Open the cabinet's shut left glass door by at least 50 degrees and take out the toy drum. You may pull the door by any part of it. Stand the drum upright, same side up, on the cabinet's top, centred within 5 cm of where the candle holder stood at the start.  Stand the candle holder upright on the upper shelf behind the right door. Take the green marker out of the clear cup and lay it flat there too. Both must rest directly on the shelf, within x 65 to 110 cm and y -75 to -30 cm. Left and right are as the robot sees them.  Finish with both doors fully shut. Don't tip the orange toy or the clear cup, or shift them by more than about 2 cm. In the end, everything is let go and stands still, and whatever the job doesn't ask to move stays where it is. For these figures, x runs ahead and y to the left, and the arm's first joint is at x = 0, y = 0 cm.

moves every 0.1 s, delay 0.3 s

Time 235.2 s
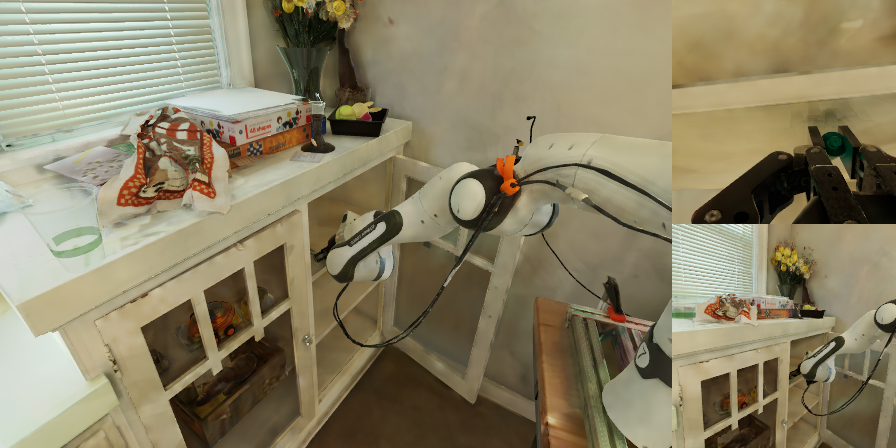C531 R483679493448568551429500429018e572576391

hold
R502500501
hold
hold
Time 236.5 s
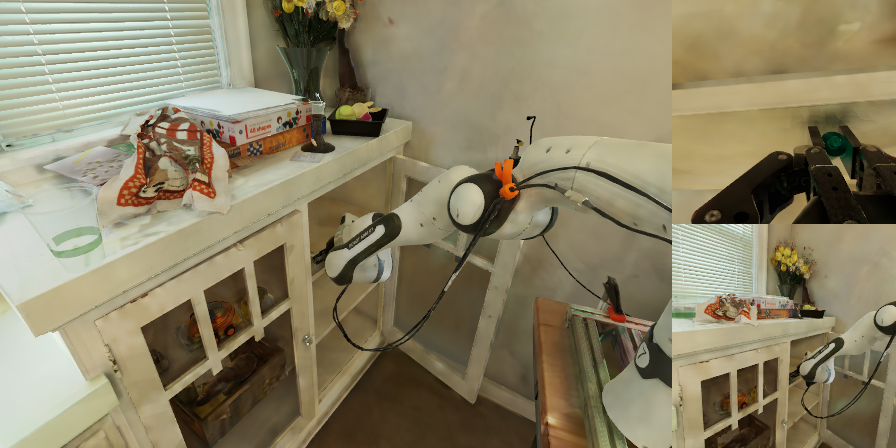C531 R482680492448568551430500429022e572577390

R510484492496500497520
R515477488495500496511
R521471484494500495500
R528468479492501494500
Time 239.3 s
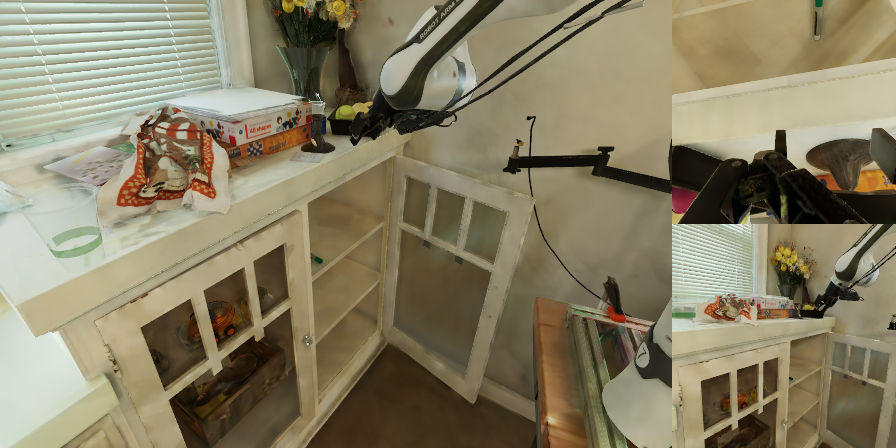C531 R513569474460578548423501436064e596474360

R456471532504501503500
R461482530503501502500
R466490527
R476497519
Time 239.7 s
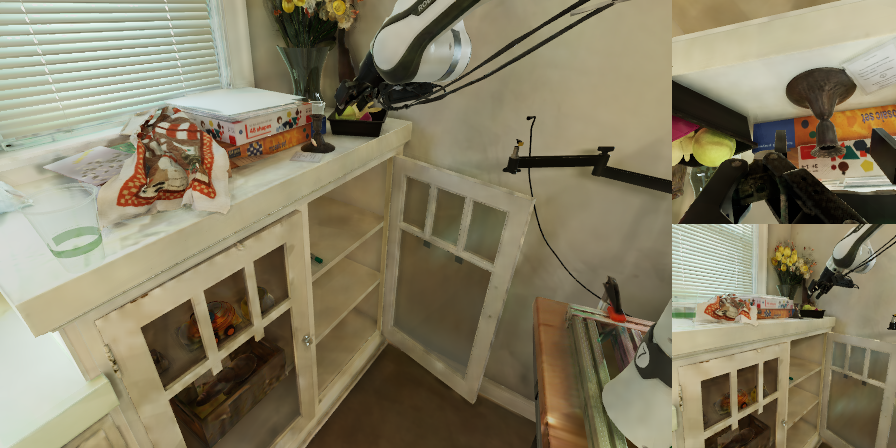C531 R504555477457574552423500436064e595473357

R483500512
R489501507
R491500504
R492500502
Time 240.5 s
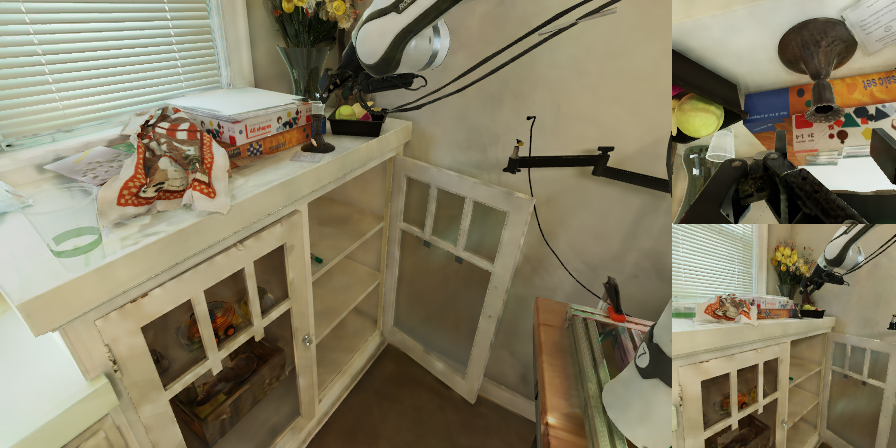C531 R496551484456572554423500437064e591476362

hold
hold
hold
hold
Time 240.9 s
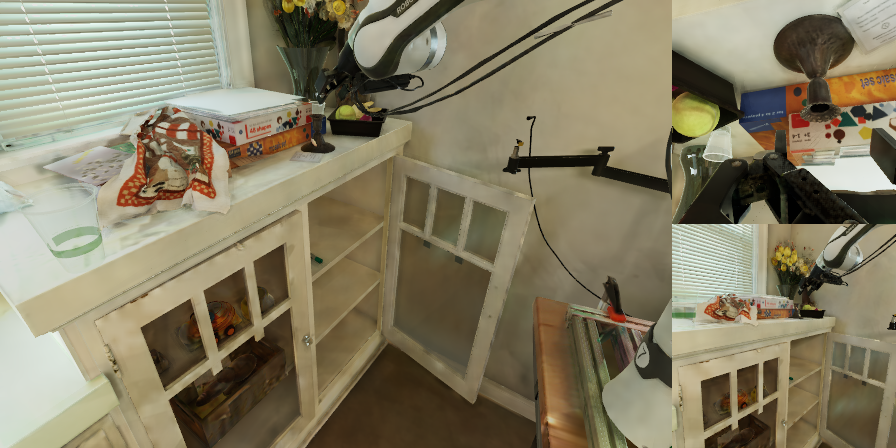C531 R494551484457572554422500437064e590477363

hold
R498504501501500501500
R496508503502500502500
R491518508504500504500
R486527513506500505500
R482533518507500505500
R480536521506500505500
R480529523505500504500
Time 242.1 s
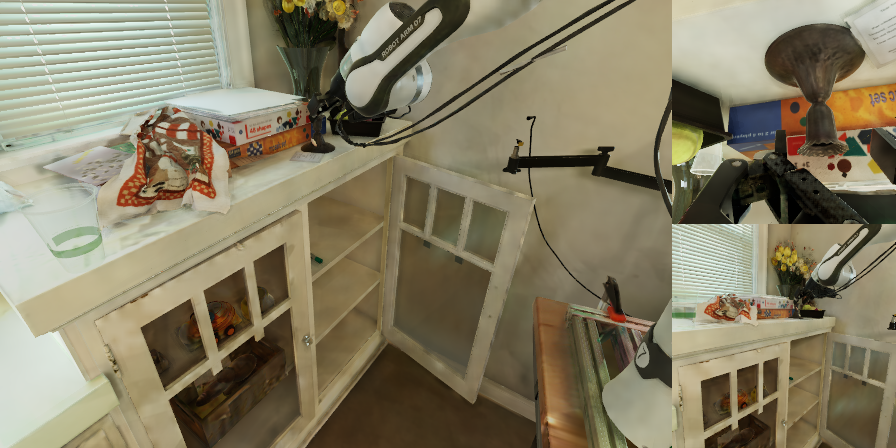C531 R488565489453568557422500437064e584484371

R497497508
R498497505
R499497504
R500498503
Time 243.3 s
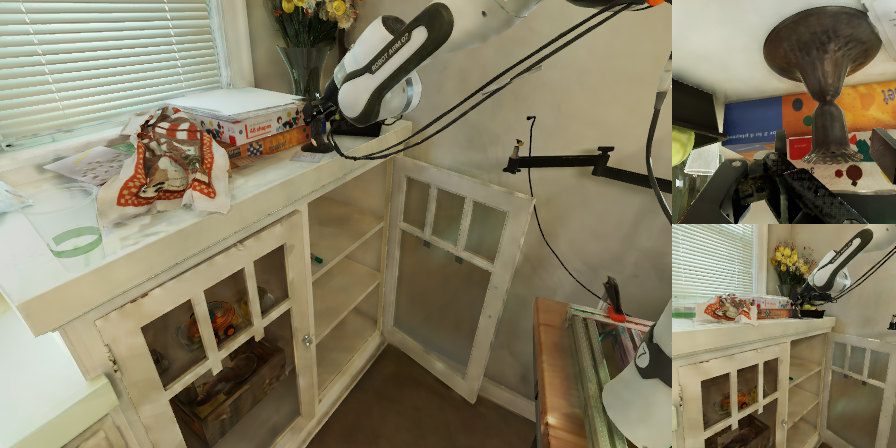C531 R485567494452565559423500437064e580489375

R501500500499500500460
R501500500499500500460
R501500500499500500460
R501500500499500500460
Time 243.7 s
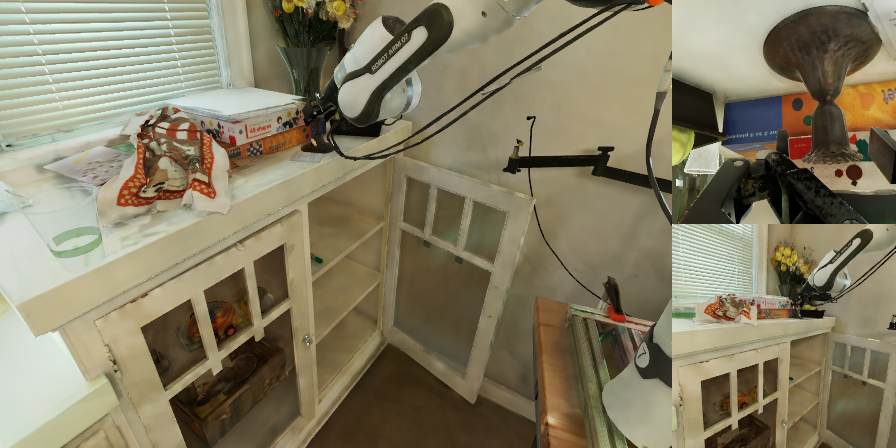C531 R485567494452565559423500437057e580489375

R501500500499500500460
R500498500499500500460
R499497500499500500460
R498489501
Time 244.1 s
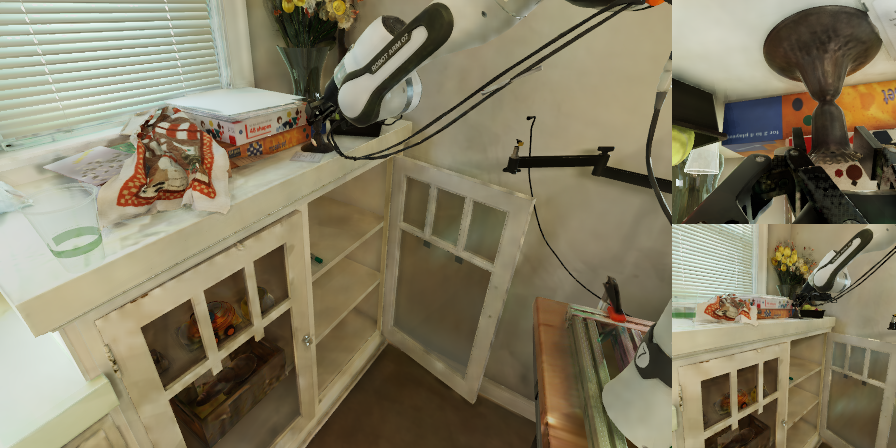C531 R485567494452565559423500437041e580489375

R497482502
R498471501
R501462499
R513459490499500499490
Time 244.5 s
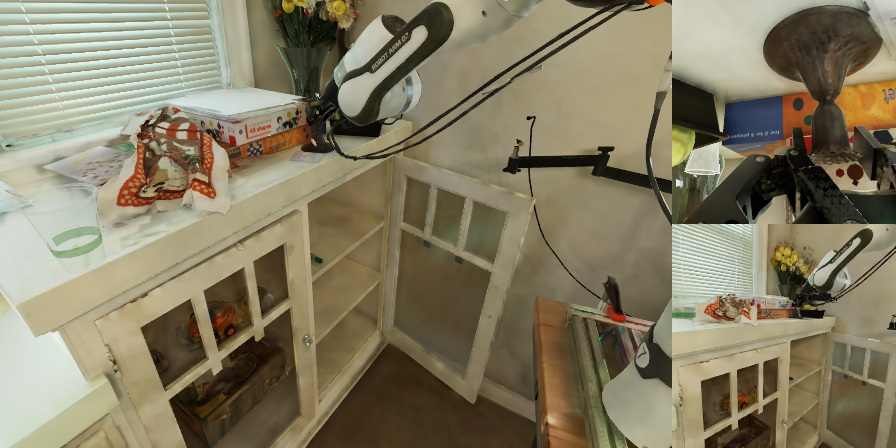C531 R484566494452565559422500437041e581488374

R524459482498500498490
R541467471496499497490
R555475460494499496490
R568489451493499494490
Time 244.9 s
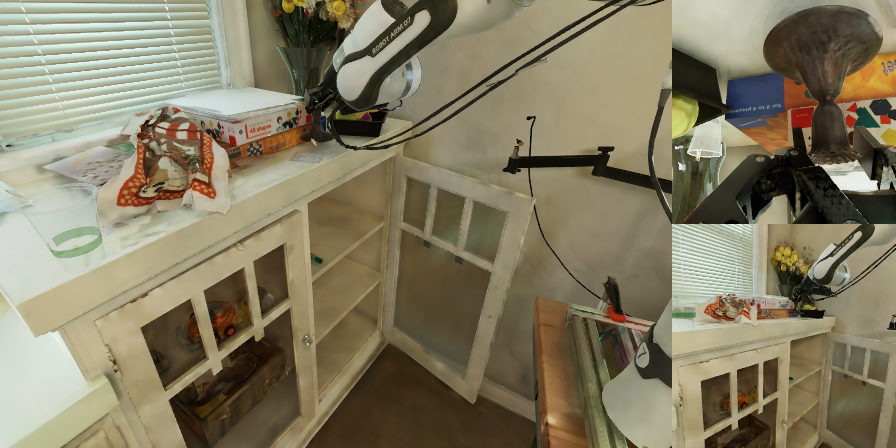C531 R485557495452565559422500437041e584485372

R574498444493498493490
R576513441493498493490
R576523440493498493490
R569539450492498491490
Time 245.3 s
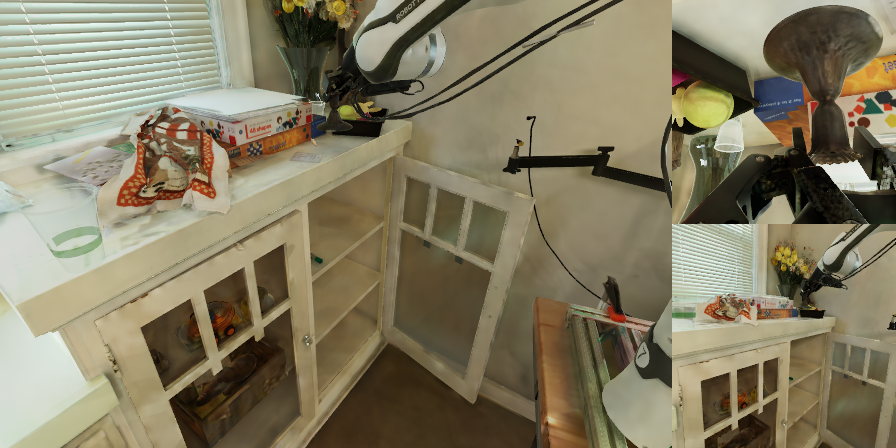C531 R501551489455570556421499438041e593477365

R563549461490499491490
R550562477490499491490
R539571490490500491490
R526578500491500492490
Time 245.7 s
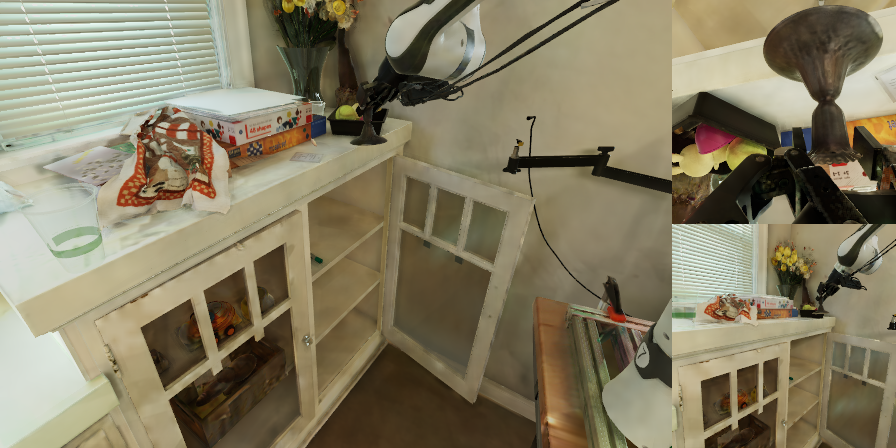C531 R519560479459576550422499438041e599472357

R517584508492500493490
R508588513494500495490
R501588518496501497490
R494588522498501498490
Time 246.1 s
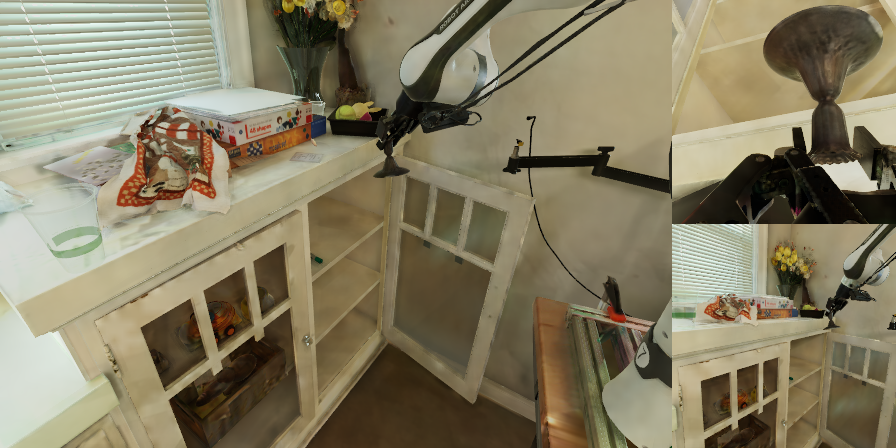C531 R532584475468586540421500438041e599474362

R491587524499501498490
R486584529501502500490
R481581534502502501490
R473577541505502503490
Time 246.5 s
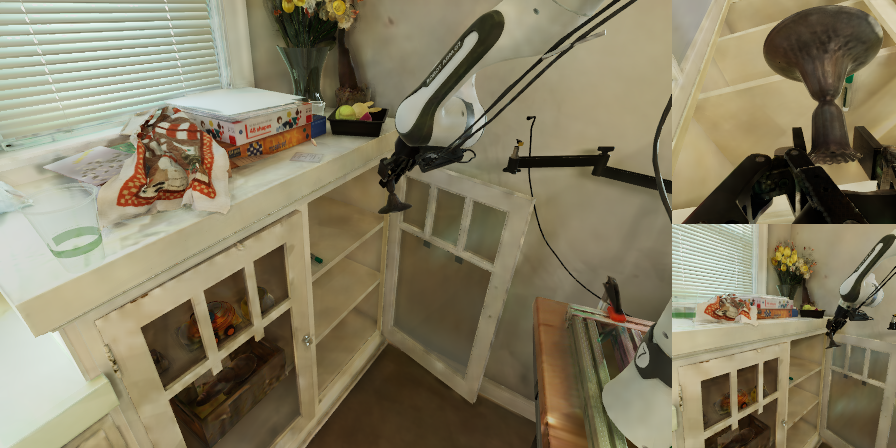C531 R533608477471589535421499439041e595484375

R468574546507502504490
R462568548511501506490
R458563548513501507490
R457553543515500508490
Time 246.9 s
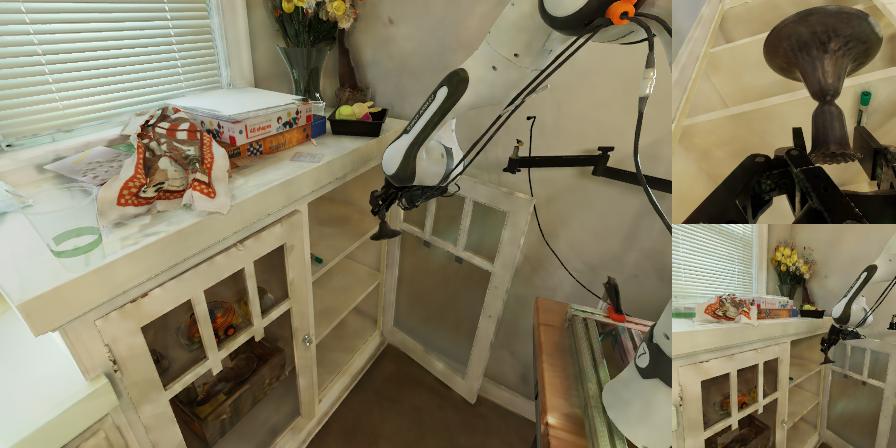C531 R528635484470589536420498440041e588504391

R456544539515500508490
R464531532514500507490
R471520527512499506490
R481509520509499504490
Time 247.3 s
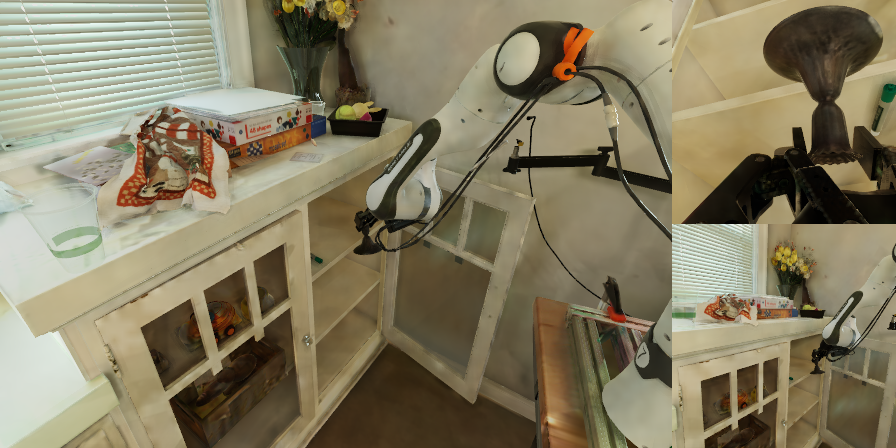C531 R518650493466583543420498440041e583523399

R488501515506499502490
R493497511505499501490
R495495507504499501490
R495495504503499500490
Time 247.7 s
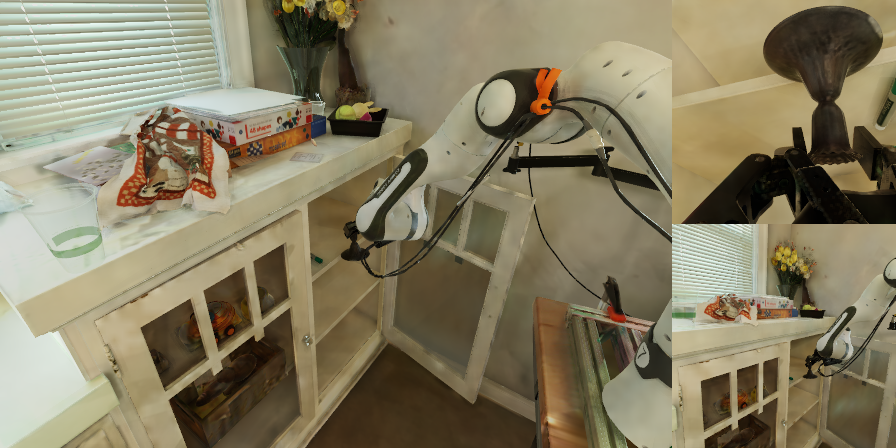C531 R511659499461577550420499440041e581538401

R496497502503499500490
R497498501
R498500500
hold
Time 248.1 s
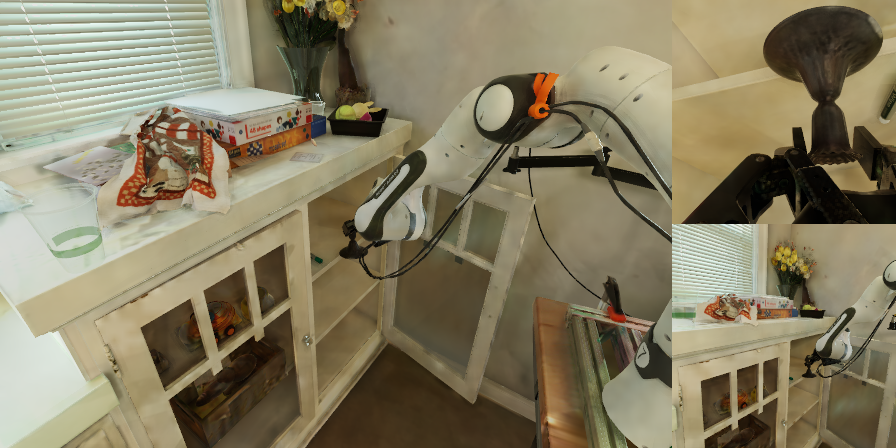C531 R510657500460576552420499440041e580539401

hold
hold
hold
hold
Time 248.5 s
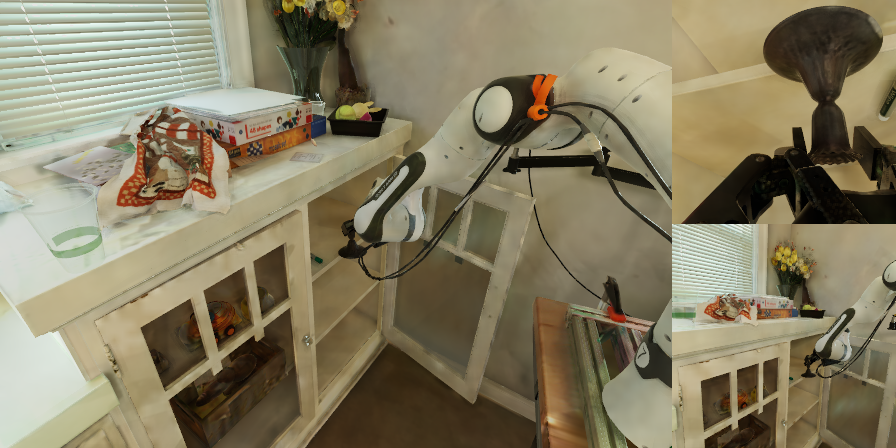C531 R509658500460575552420500440041e580540401

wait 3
R498500502
R496500504501500501490
R490501510503500502490
R484503514504500503490
R478505518506500504490
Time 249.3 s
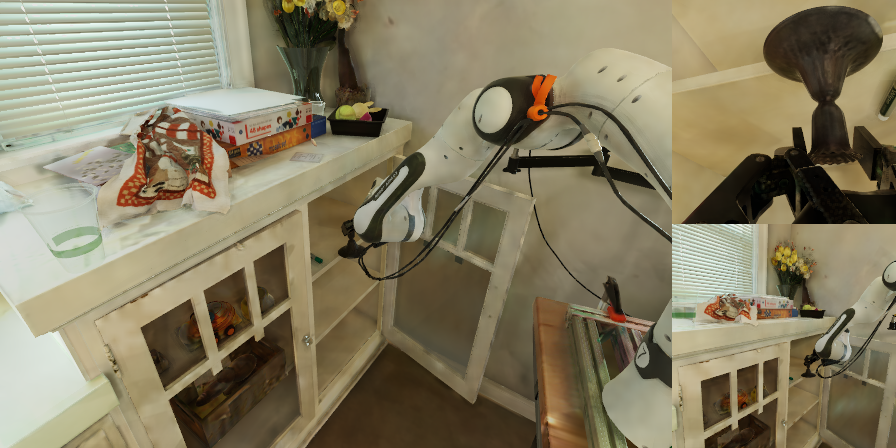C531 R509657500460575553421500439041e580541401

R474506521507500505490
R473507522507500505490
R474508523506500505490
R476508523505500504490
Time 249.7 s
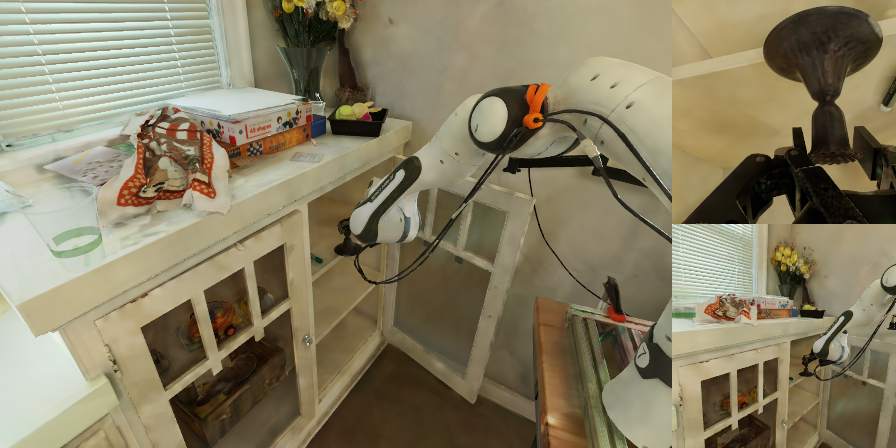C531 R505657504458572555421501439041e579545401

R478509522504501504490
R481510520502501503490
R483511518
R488511515
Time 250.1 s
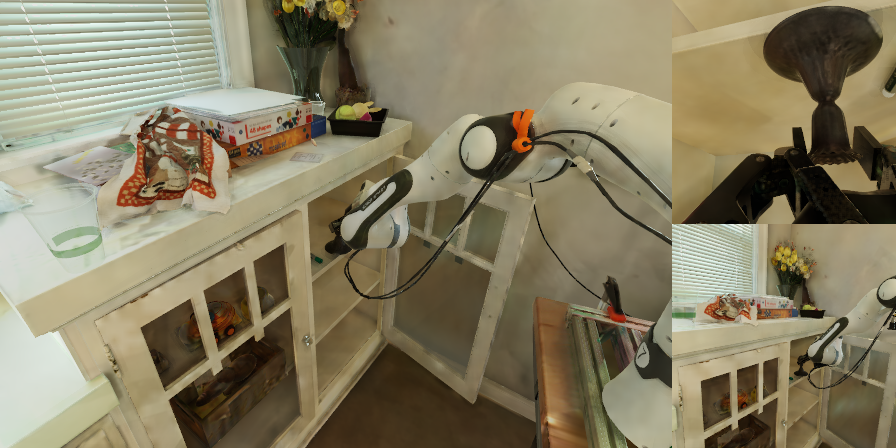C531 R498659508456567559421501439041e576556399

R491511512
R494509509
R496507507
R497505505
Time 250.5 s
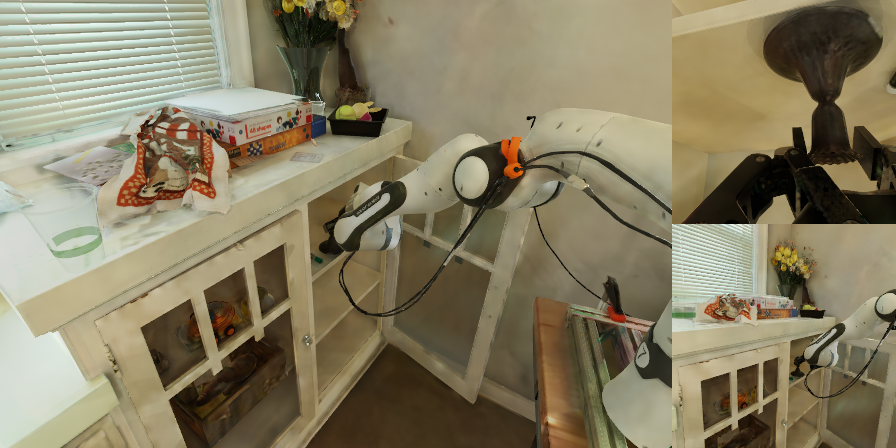C531 R493662512454566560421501438041e574568395

R498503504
R499501503
R500501502498502502490
R500502502498502501490
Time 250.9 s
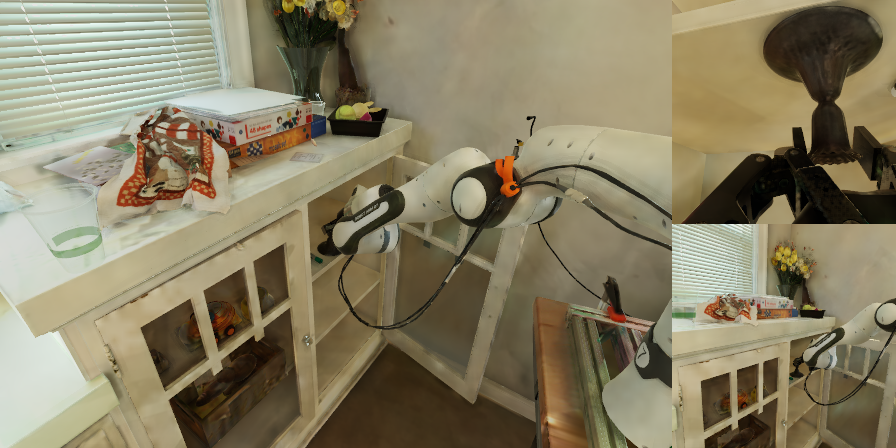C531 R493664513454565560422502438041e574573393

R500502501498502501490
hold
hold
hold
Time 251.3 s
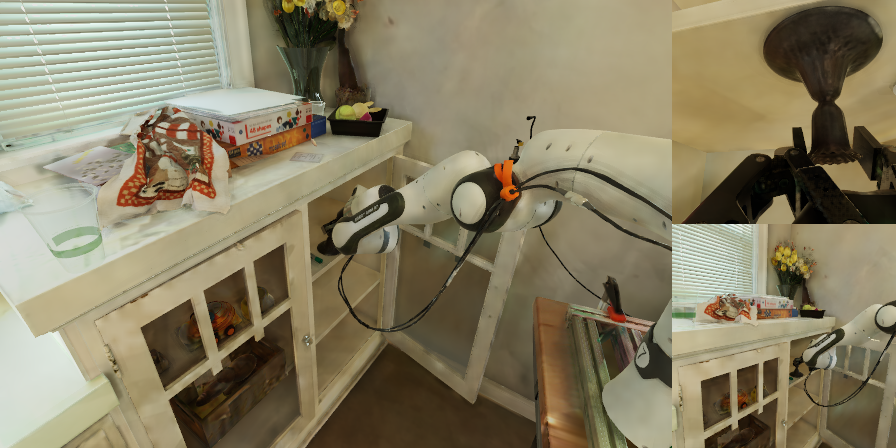C531 R492664514454565561421502438041e574575392

hold
hold
hold
hold
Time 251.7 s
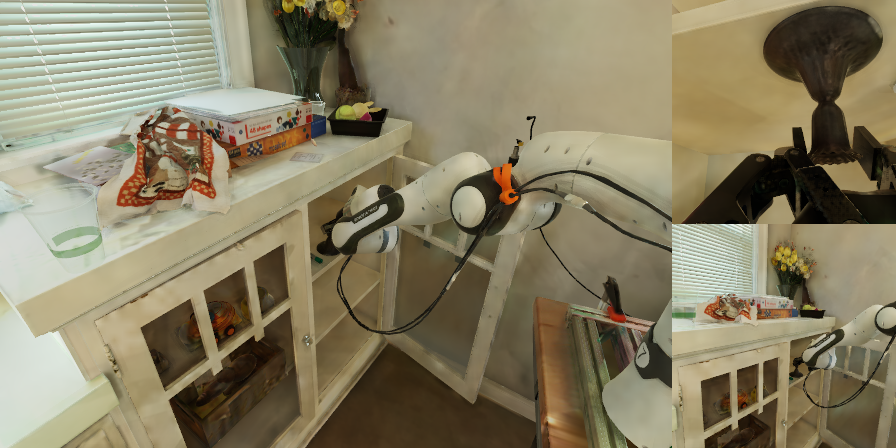C531 R492664514454565561420501439041e574576392

R501500500500500500531
R501500500500500500531
R501500500500500500531
R501501500500500500524
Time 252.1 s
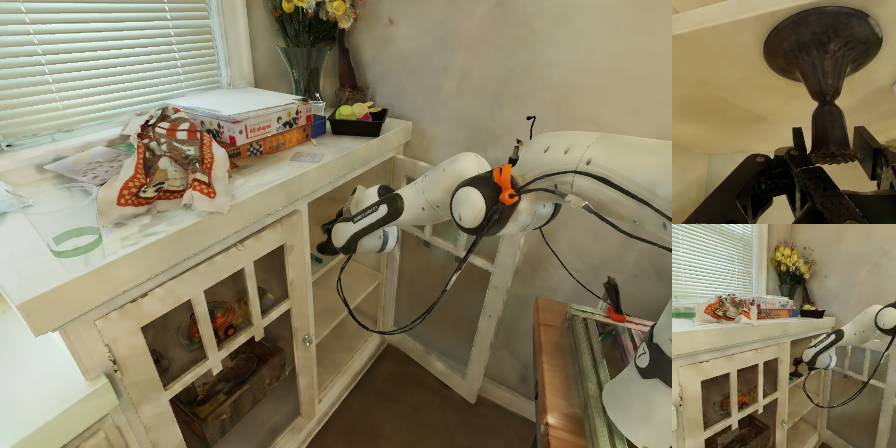C531 R492664514454565561420500440041e574576392

R502500498500500500515
R503499496500500500506
R505497491
R507495486
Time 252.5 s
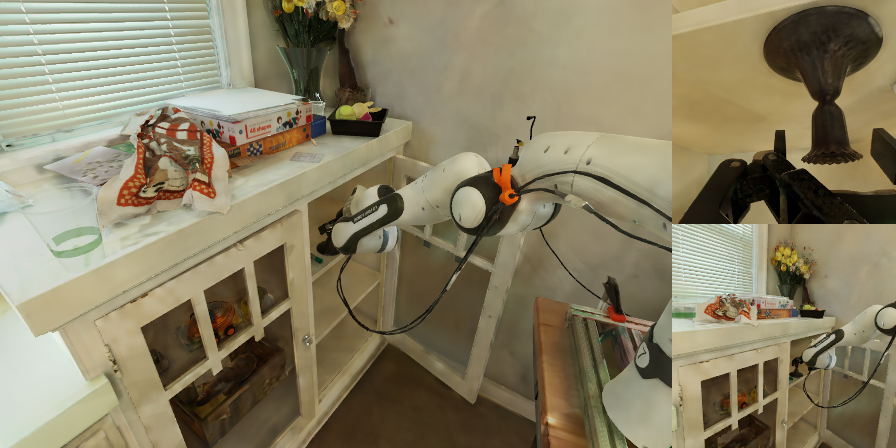C531 R492664514454565561420500440069e574576392

R509492481500500501500
R510489477
R510486473
R510485470
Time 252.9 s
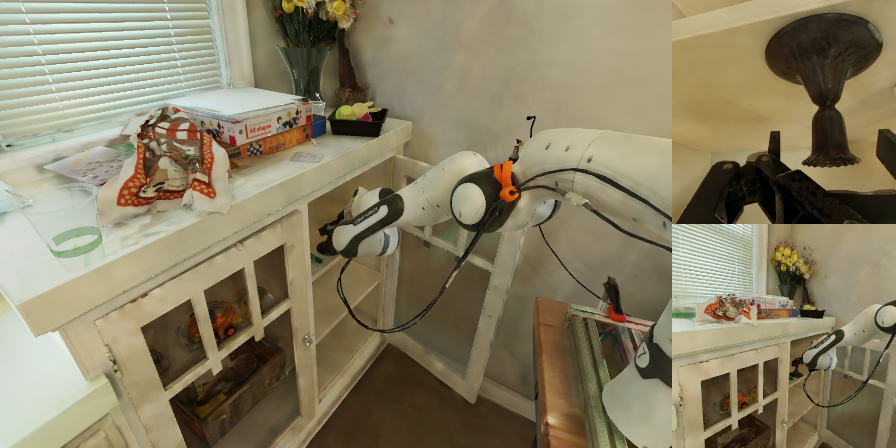C531 R493664513455564562420501440072e574574393

R513482467495497497500
R516480465493495495500
R522477462488493491500
R528474460485492488500
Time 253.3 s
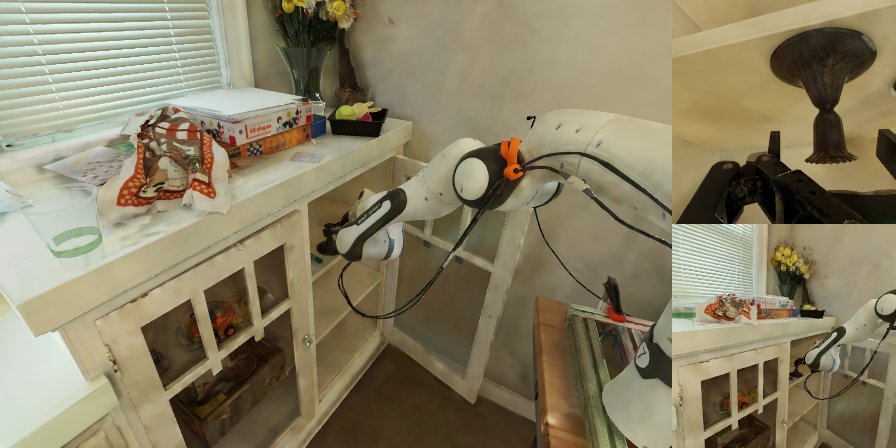C531 R497663509455563564418500442072e575564396

R537469460480494486500
R544465460477497485500
R554458463473505486500
R561452465471513486500
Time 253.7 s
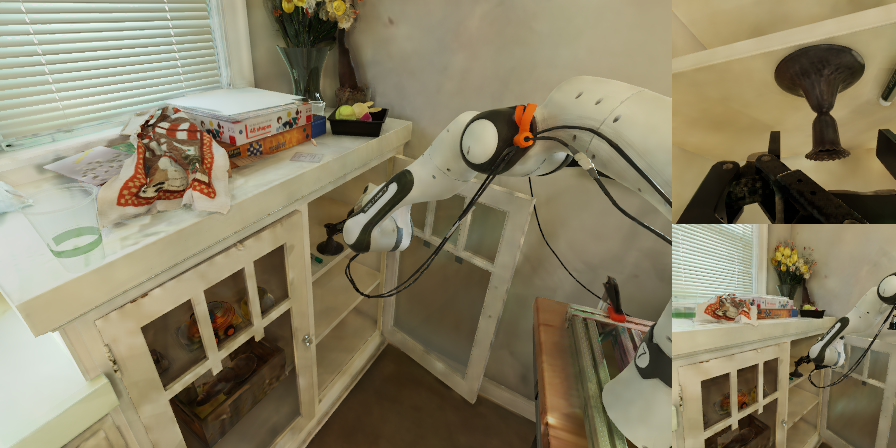C531 R502659504458571557420500441072e576549399

R565447467469521486500
R566445468469526486500
R564444472471529488500
R562446477474531490500
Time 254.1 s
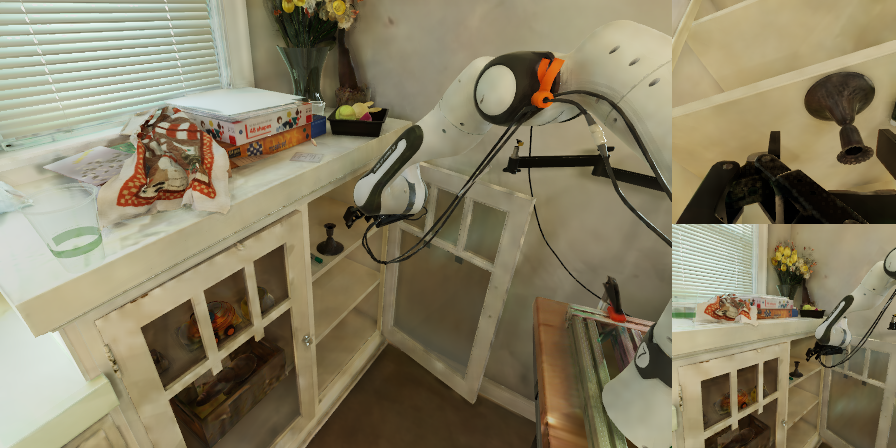C531 R518650501472588539415497447072e577527397

R557448488480535493500
R551449500486537495500
R543448511494539497500
R536447518499541498500
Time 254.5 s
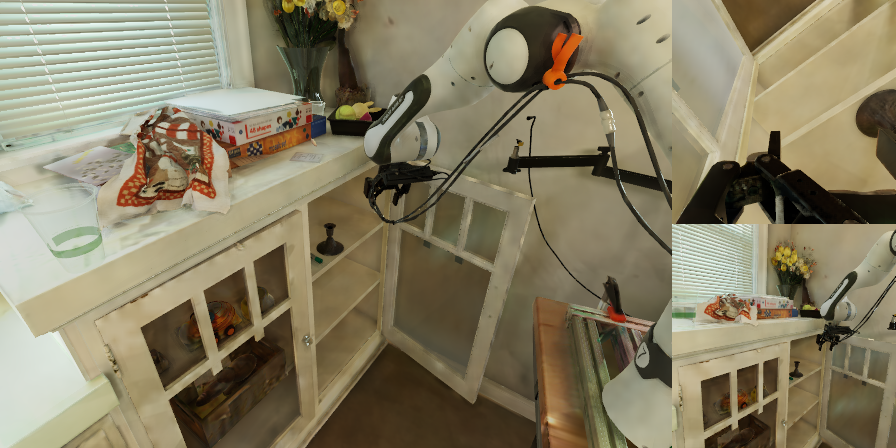C531 R538632499493598518403498476072e576511390

R533446522501542498500
R531445523502543499500
R533448526503542498500
R536452527504540498500
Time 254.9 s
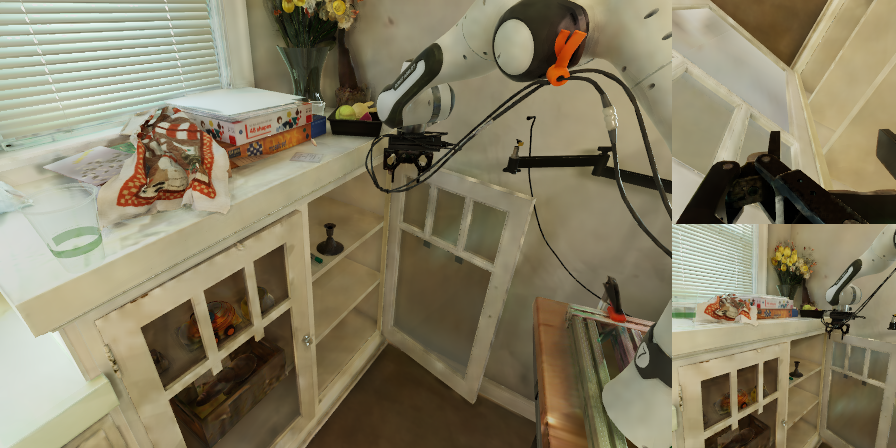C531 R554613507504599514403501523072e578506389

R543469530505533497500
R550487533506527495500
R556510534506518493500
R560527534506511491500
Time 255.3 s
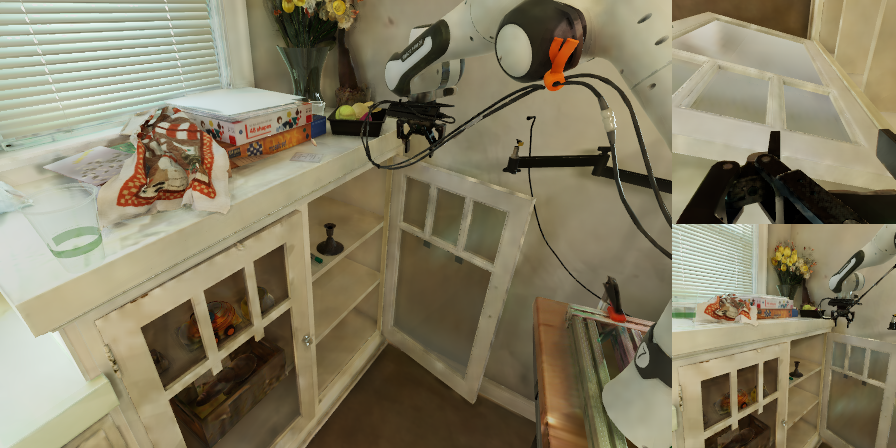C531 R565594516511598516421499561072e580506390

R551530529505506492500
R541527524504503493500
R524518516503501495500
R513510510502500496500
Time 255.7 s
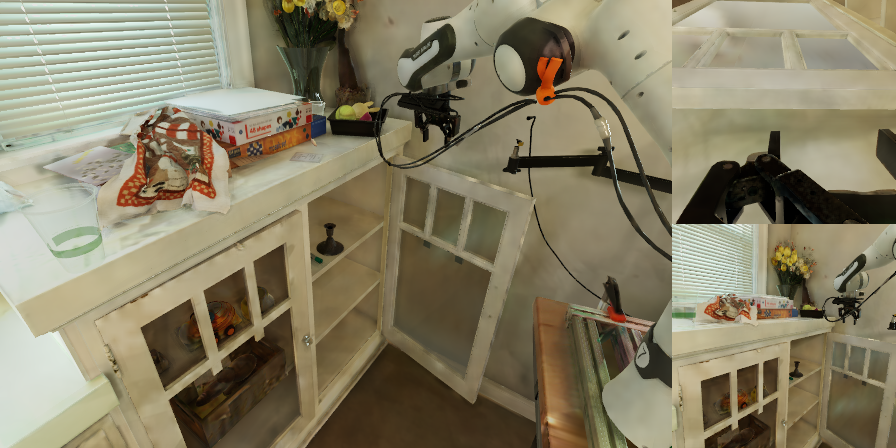C531 R581596525520596520431499573072e582511393

R506505506501500497500
R505504504
R506504503
R508506501
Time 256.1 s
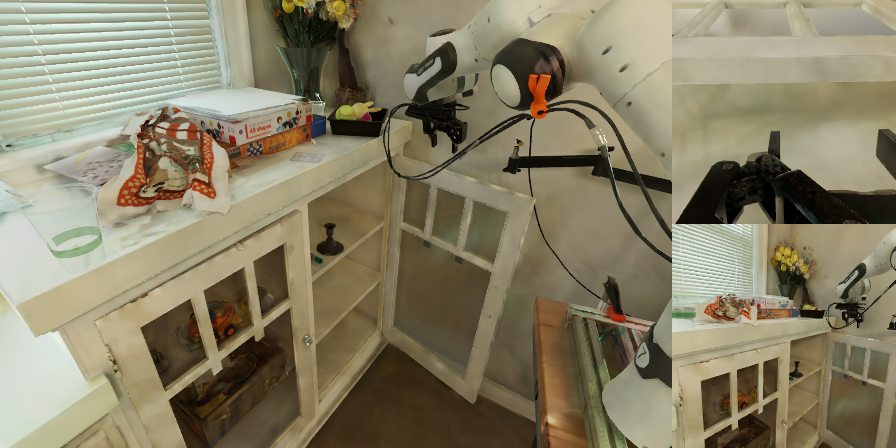C531 R585599528522595522432499574072e583515396

R507506501
R505505501
R502503501
hold
